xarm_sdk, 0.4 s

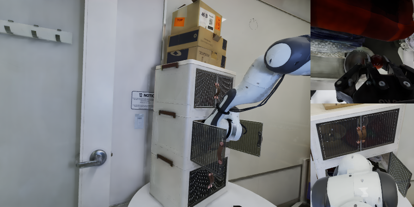R 745 -271 327, 56 -23 -80, 15 -91 37, 33. Camera 152 570 628, 82 -57 -4, -57 -82 5
arm.set_servo_cartesian([745.2, -271.0, 326.6, 154.9, -28.2, 22.0])
arm.set_gripper_position(320)

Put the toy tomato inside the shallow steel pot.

arm.set_servo_cartesian([740.4, -254.9, 314.6, 162.4, -28.7, 14.6])
arm.set_gripper_position(229)
